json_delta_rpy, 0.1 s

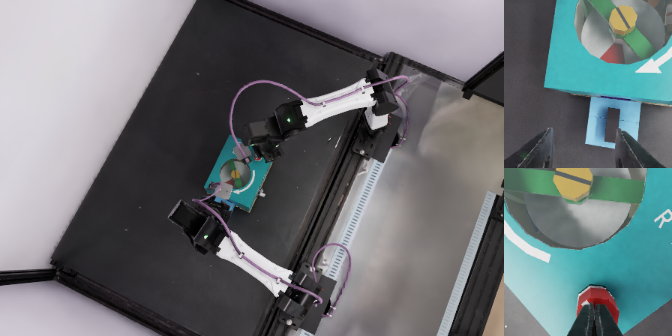R 305 -20 155, 20 27 -94, 80 -60 0, 0. L 356 173 189, 20 -51 -84, -98 -12 -16, 34. Camera 192 275 1369, 9 -20 -98, -90 -43 0

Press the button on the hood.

{"right": {"position": {"x": -1.1, "y": -1.1, "z": -2.5}, "rotation": {"roll": -0.3, "pitch": 0.7, "yaw": 0.0}}}
